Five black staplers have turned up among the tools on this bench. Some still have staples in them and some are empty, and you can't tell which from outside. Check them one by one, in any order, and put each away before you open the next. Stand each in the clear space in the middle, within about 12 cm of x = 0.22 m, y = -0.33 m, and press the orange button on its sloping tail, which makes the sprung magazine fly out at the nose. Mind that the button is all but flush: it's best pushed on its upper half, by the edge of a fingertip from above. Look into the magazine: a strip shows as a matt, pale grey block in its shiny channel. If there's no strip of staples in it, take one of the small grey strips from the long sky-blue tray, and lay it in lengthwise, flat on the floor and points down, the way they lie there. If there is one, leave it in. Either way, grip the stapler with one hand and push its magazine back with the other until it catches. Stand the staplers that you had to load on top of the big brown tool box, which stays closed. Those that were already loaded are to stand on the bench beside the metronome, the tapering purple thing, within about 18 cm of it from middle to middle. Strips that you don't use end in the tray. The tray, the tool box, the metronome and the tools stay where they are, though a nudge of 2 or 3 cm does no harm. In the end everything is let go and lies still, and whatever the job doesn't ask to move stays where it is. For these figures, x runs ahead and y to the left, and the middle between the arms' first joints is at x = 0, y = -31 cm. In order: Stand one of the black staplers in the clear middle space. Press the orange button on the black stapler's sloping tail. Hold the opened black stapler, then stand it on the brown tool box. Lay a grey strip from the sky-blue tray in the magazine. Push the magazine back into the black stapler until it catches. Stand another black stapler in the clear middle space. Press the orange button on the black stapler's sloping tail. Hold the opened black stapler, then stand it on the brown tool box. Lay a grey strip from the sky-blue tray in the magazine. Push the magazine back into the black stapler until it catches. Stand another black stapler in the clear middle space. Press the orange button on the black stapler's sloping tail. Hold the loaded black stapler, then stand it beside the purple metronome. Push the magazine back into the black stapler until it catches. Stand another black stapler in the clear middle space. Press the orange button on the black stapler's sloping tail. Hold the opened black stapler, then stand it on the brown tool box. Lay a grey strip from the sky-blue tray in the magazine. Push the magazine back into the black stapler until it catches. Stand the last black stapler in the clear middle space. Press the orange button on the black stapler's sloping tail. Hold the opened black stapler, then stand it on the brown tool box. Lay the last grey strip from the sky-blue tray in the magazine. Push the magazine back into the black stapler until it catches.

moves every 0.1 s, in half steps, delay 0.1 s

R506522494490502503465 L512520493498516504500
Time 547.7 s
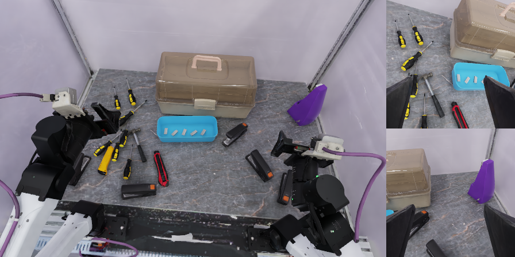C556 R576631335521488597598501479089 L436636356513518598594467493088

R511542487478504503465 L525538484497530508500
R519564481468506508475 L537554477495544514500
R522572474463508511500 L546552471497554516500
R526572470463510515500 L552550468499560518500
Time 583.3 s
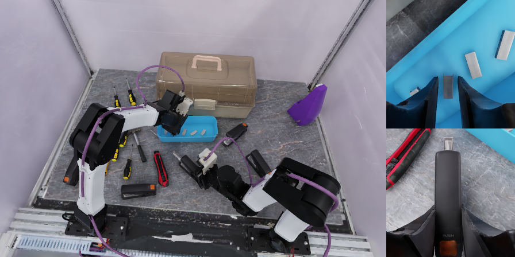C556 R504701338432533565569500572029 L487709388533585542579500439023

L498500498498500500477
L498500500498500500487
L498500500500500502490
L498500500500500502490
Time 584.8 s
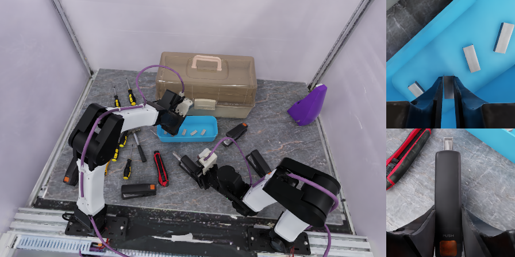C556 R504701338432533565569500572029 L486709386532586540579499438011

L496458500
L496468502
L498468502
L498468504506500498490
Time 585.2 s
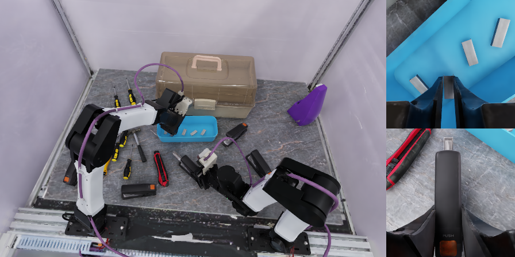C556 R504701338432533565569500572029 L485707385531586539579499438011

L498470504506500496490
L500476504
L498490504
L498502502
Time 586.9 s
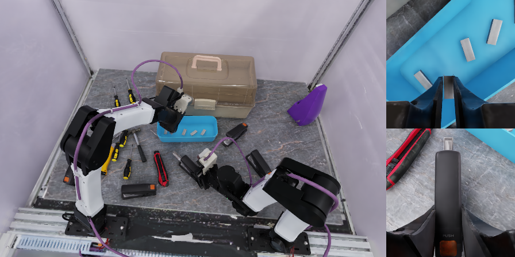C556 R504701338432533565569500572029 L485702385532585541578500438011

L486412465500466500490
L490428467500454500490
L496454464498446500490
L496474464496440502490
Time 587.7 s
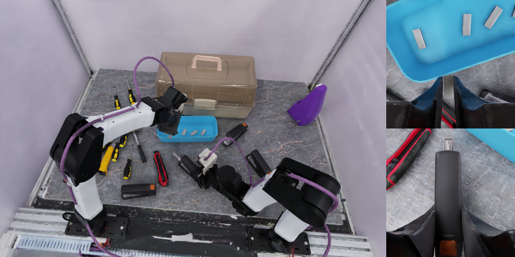C556 R504701338432533565569500572029 L483692375513588545596500472011

L492476474502434500490
L492478474500434502490
L492482472500434502490
L490486473500434504490
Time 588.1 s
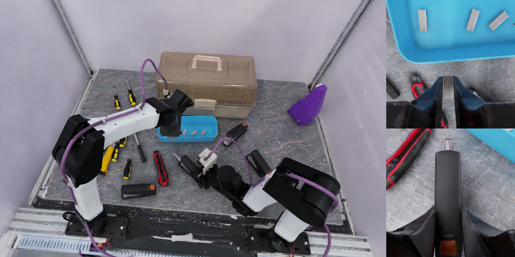C556 R504701338432533565569500572029 L483690371502588547600499499011

L486498469496434506490
L484506465494434506490
L482506465494434506490
L482504465496434506490
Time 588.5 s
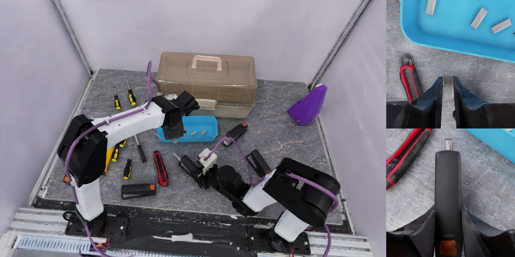C556 R504701338432533565569500572029 L484689367490589544596497526011

L484504465497434508490
L485506463497436508490
L487518461497438508490
L487524461497444508490
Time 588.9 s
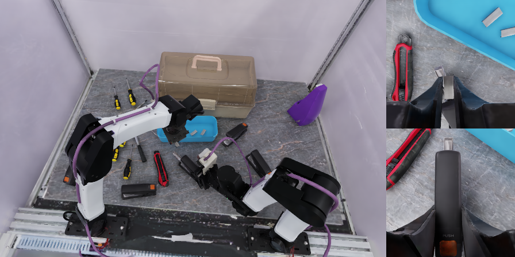C556 R504701338432533565569500572029 L485690363481591537585497552011

L486524467499454510490
L488522477501466510490
L489518485501478510490
L489518489501486510490
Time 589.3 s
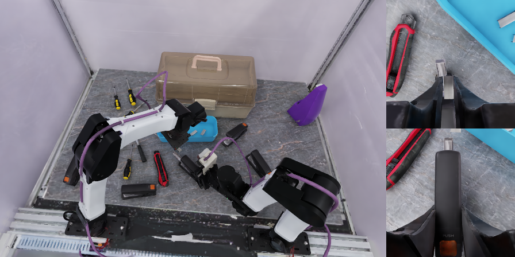C556 R504701338432533565569500572029 L486694359475592531573497568011

L487520489501492512490
L489522487501494512490
L489524485501496512490
L487524487499496512490
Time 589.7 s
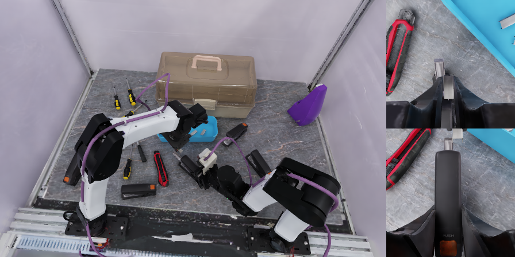C556 R504701338432533565569500572029 L487695359474592530571497571011

L483522487499496512490
L481520489499498512490
L481518489499498512490
L481516489499498512490
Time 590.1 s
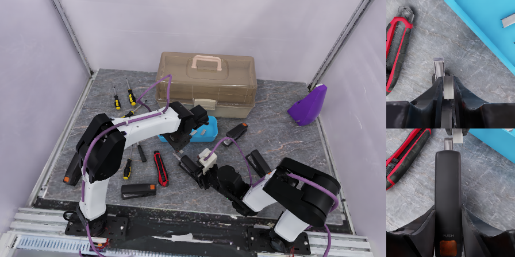C556 R504701338432533565569500572029 L487696358474592530570497571011

L479516487499498512490
L481514489499498512490
L485510493501500510490
L490504497500500506490
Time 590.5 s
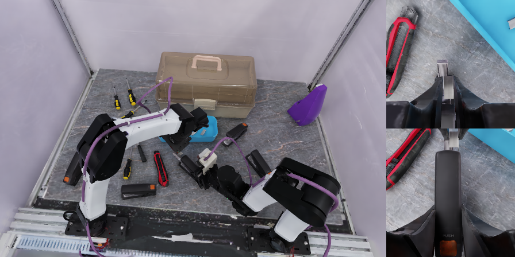C556 R504701338432533565569500572029 L486698357471591530570499572011

L492500499
L494498498
L496496498
L496496498
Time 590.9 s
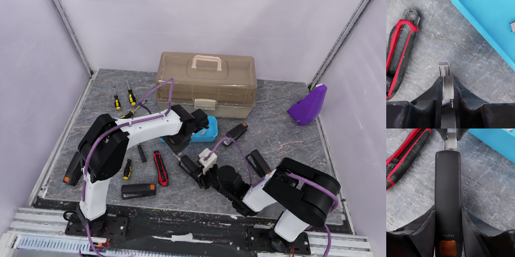C556 R504701338432533565569500572029 L485699357469590530570500572011

hold
hold
hold
hold
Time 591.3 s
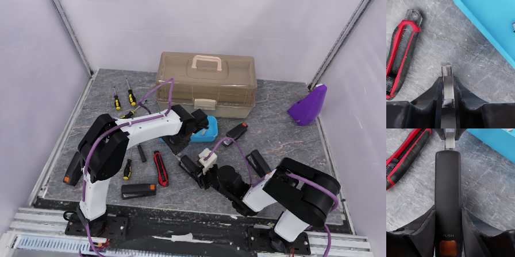C556 R504701338432533565569500572029 L485699357469590530570501572011

L500502500500500500490
L500506500498500502490
L500510500
L498514498496500504490
L500514500
L500512500
L502506502
L502502502
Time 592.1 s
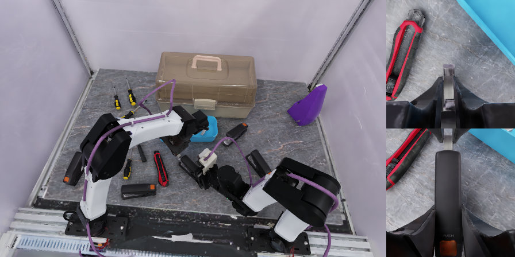C556 R504701338432533565569500572029 L484700356467590528570503572011

L502502502
L504502504
L504502504
L502502504
L504498504
L504494504
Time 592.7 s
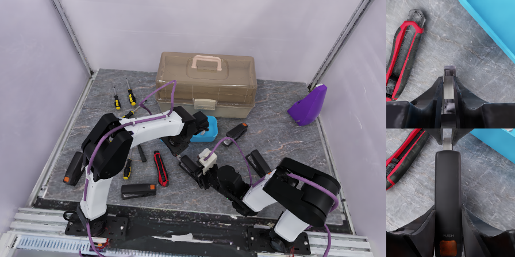C556 R504701338432533565569500572029 L484701356466590528570504572011

L504494504
L504496504
L504496504
hold
hold
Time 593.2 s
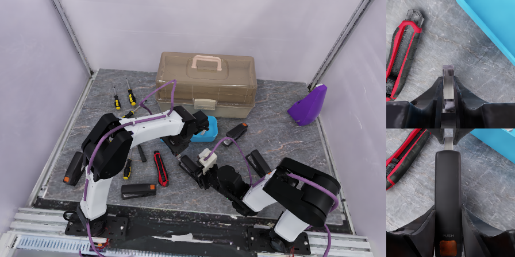C556 R504701338432533565569500572029 L485701357467590528570504572011

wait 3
L498500498
L498502498
L498502498
L498502498
L498502498
L498502498
L498502498
L498502498
L498502498
L498502498
L498502498
L498502498
hold
hold
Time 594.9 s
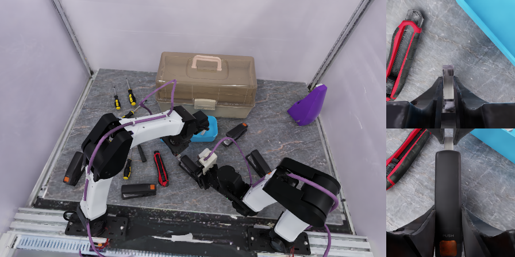C556 R504701338432533565569500572029 L484701356466590528570504572011

hold
hold
hold
L502496502
L502496502
L502496502
L502496502
L502496502
L502496502
L502496502
L502496502
L502496502
L502496502
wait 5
L502500500
L500502500
L500504500
L500506500500500500490
L500510500498500502490
L500514500
L500514500
L500514502
L500514502
L500514500
L502514500
L502514500
L500514500
L500512500
L500512500
L500508500
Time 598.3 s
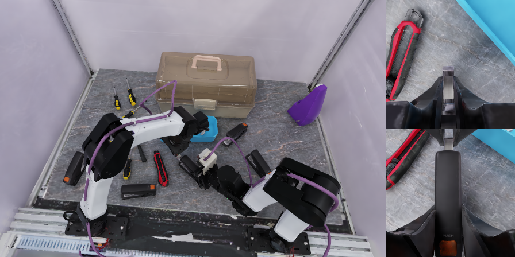C556 R504701338432533565569500572029 L484702356466590528570504572011

hold
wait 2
L500502500498500502514
L500502500498500502512
L498502500498500502510
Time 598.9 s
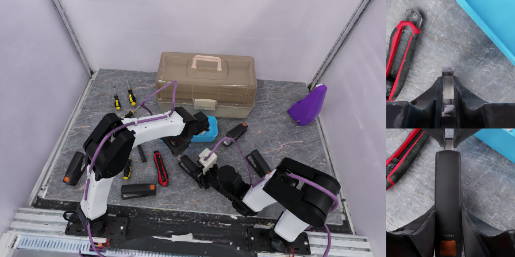C556 R504701338432533565569500572029 L485702357466590527570505572017

L496498496
L494478498
L492460501
L486442507
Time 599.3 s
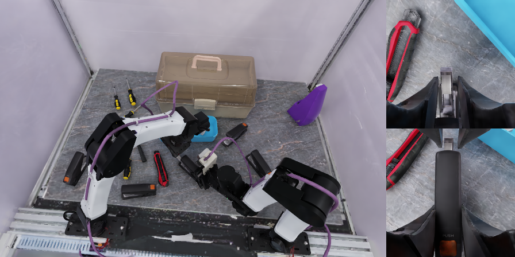C556 R504701338432533565569500572029 L485702357466590527570505571023

L481432511
L476444508
L476458502
L482468497
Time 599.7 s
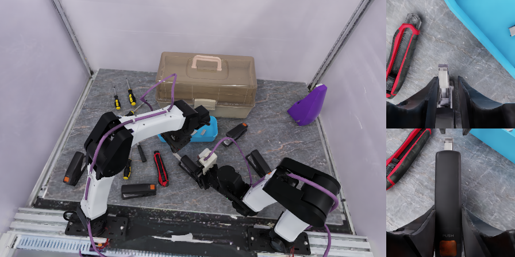C556 R504701338432533565569500572029 L485697359465590527569505572023

L488470495
L492470497
L492470499
L494472500
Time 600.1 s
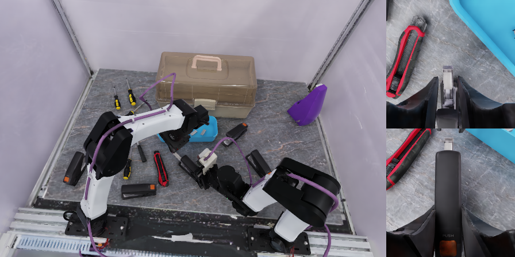C556 R504701338432533565569500572029 L483697358464590525569507572022

L496476502
L498486502
L498498502
L498504502
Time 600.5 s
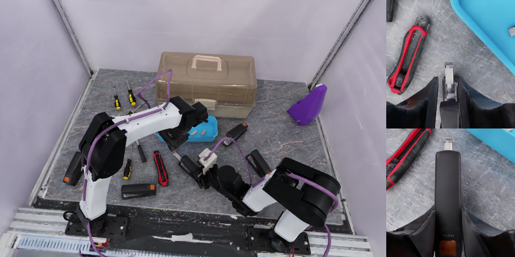C556 R504701338432533565569500572029 L483693358466590527570505571022

L500504502
L500504502
L500504500
L500504500
L500504500
L500504500
L500504500
L500504500
L496510502491498489478
L492516507482498477478
L491522509474498466487
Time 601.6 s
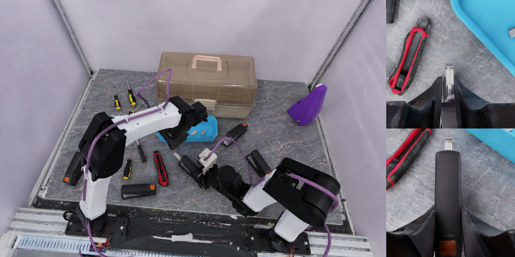C556 R504701338432533565569500572029 L482693359466590526570506572007

L492524505467498458500
L502522498465502452500
L512518495464504448500
L515520491464506444500
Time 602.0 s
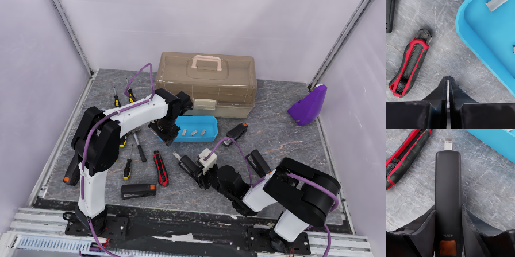C556 R504701338432533565569500572029 L477696363478597512567506574000

L515522491464506444500
L521536487467508450500
L525548482471508458500
L534556474478508469500
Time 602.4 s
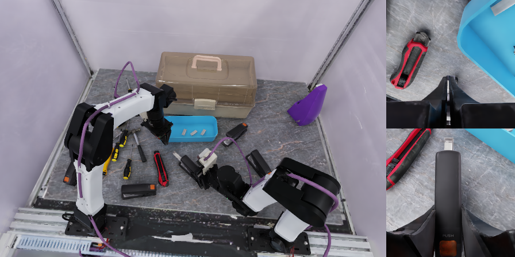C556 R504701338432533565569500572029 L475698364498600498567503574000

L536558467485506479500
L540540465489504485500
L542528467493504486500
L549520461495504488500
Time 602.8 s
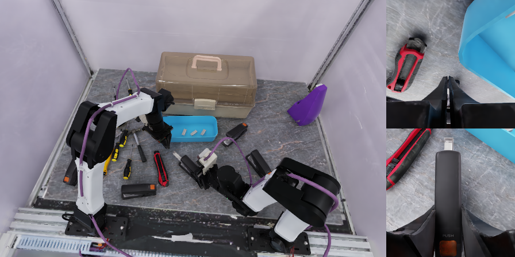C556 R504701338432533565569500572029 L477703362505600492568502573000

L555518452493502490500
L557514448493500490500
L557510450493498490500
L555508450495496490500
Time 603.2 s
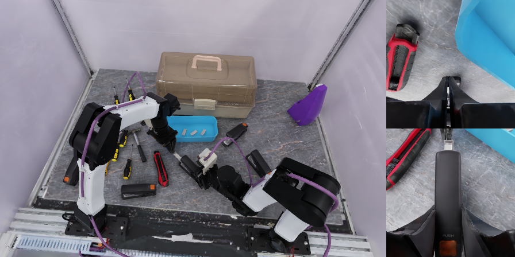C556 R504701338432533565569500572029 L482705358505600492570502571000

L555504450495496490500
L551502452495498490500
L547498457495498488500
L545496459497496488500
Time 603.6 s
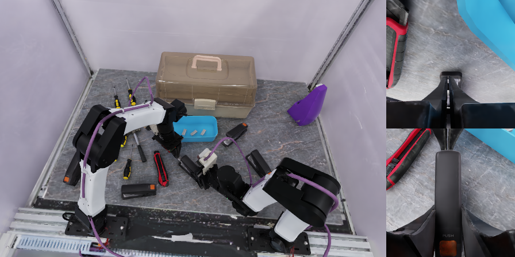C556 R504701338432533565569500572029 L487707353504600491570503571000

L543494457497496488500
L538492463497498488500
L530492470495498488500
L524494476495498488500
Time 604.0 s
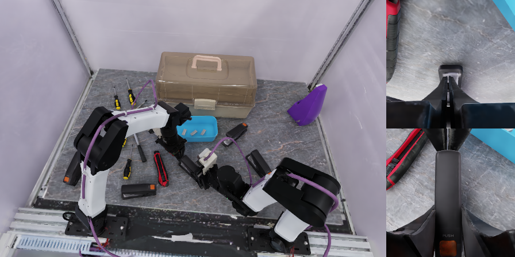C556 R504701338432533565569500572029 L490707350505600492570503572000

L523494478495498488500
L523494478495498488500
L521494479495498488500
L506492496495500490500
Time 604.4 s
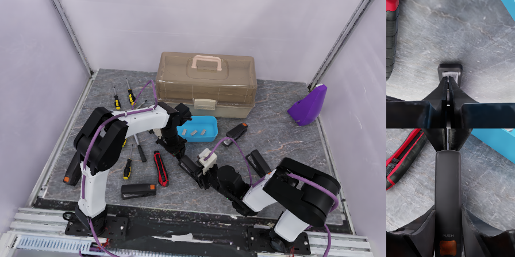C556 R504701338432533565569500572029 L490707350506600492569502572000

L487492515495500492500
L474466528496502494500
L463438539496502494500
L461420541
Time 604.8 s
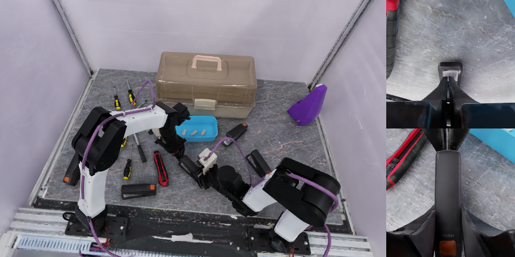C556 R504701338432533565569500572029 L489706351508599490568501573000

L466412536
L473436516
L478462501496506502500
L480484497494504504500
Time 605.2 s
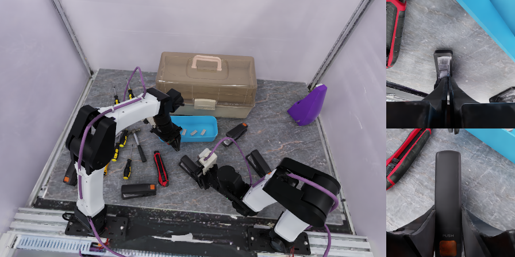C556 R504701338432533565569500572029 L487696356511599492568498573000

L484492501
L486492507
L489492511
L491494511
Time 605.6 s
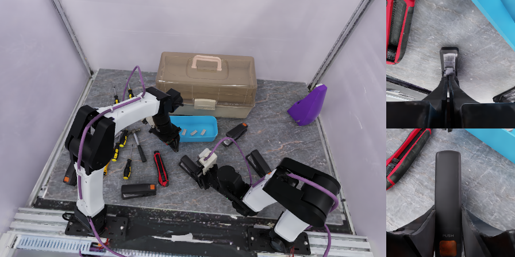C556 R504701338432533565569500572029 L486695355510599490569501573000

L492498507
L494504500
L498506498
L500506500
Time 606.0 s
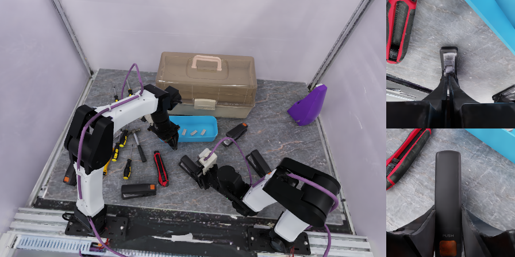C556 R504701338432533565569500572029 L485693356510599490569501572000

L500506502
L500506502
L500506502
L500506502
L500506502
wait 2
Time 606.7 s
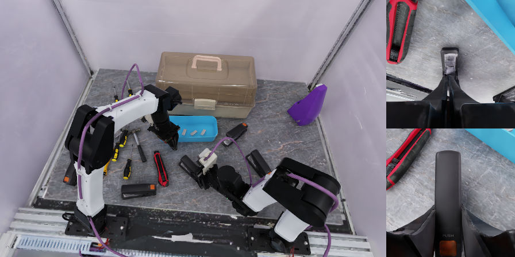C556 R504701338432533565569500572029 L485694356509599489569501572000

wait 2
R502474500 L488500503502500498540
R504448502 L476500504502500498540
R515424511500506498490 L468500504502500500540
R526416524500512498490 L466500498502500500516
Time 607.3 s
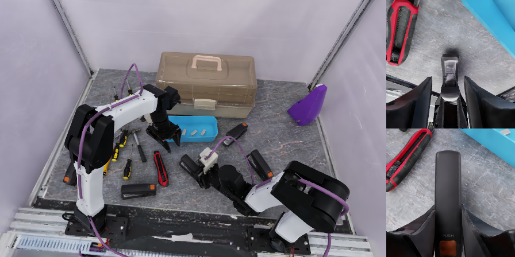C556 R504696338431531566569500572029 L483694357510599489569501573040

R538430531496516494490 L469498492502502500512
R535476520489514489490 L477496490502504500505
R543490519485516485490 L469490490506508500500
R548488525485518485490 L461486489508514499500
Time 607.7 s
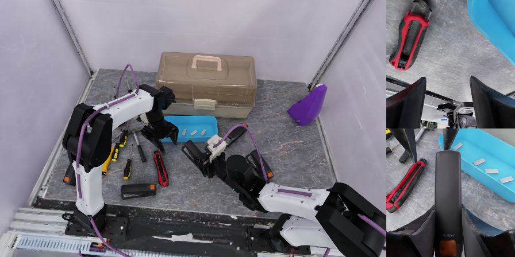C556 R507681343434526571573500568029 L479696357509599488569503573053

R557466538489524489490 L449484485508518501500
R544460533494520494490 L457486489508516501500
R542456533494520496490 L453488485508518503500
R548460533492522495490 L447490482508522505500
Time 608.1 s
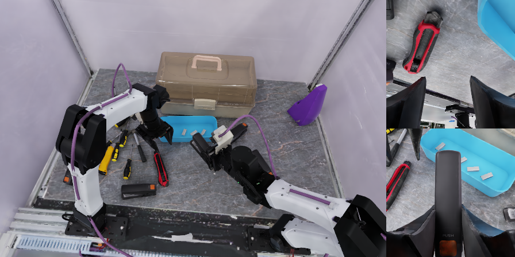C556 R514676347441529576579500561029 L474694357508599490573501569053

R559452540492526495490 L436490478508524505500
R546458531494522496490 L447488484508520505500
R544454531494522498490 L443488484510522505500
R548456531494522498490 L441490482510526505500
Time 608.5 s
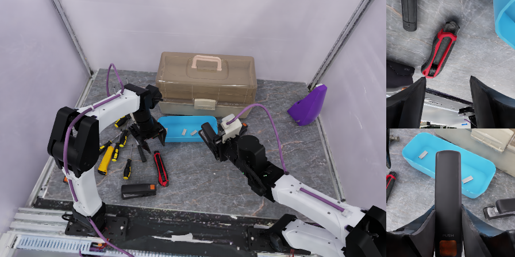C556 R521668353450530581585499553029 L467693356506599491578501562053

R559448538492526497490 L430492479510528505500
R548452531496522498490 L443492486508522505500
R546448529496522498490 L445492488510524505500
R548450529494522498490 L443494484510526505500
